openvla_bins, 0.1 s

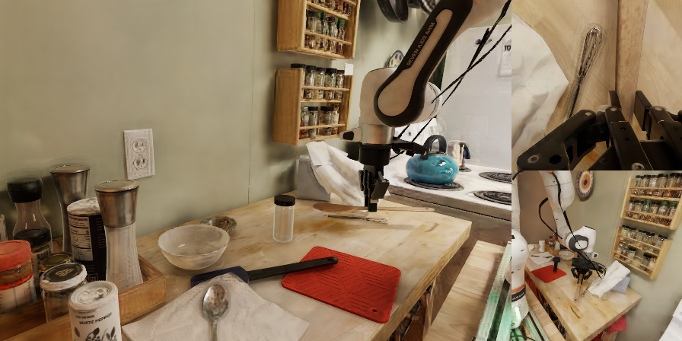R 306 94 824, 1 98 21, 5 21 -98, 20. Camera 336, 3 -97 -23

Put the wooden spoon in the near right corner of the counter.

137 127 130 128 114 125 0
